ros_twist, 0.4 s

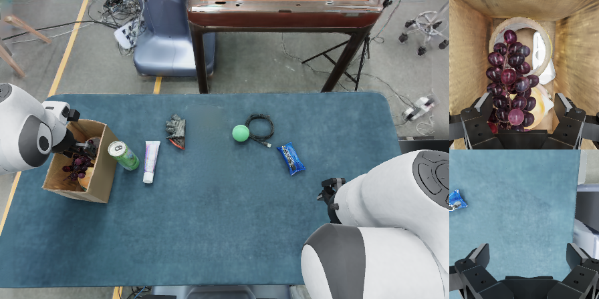R 329 -252 308, 1 0 -100, -100 -2 -1, 85. L 534 433 130, 0 0 -100, -5 -100 0, 68. Camera 255 -29 870, 39 0 -92, 3 -100 1

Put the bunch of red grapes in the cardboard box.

right_twist: {linear: {x: 0.000, y: 0.000, z: 0.000}, angular: {x: 0.00, y: 0.00, z: 0.00}}
right_gripper: {position: 0.085}
left_twist: {linear: {x: 0.000, y: 0.000, z: 0.018}, angular: {x: 0.00, y: 0.00, z: 0.00}}
left_gripper: {position: 0.068}
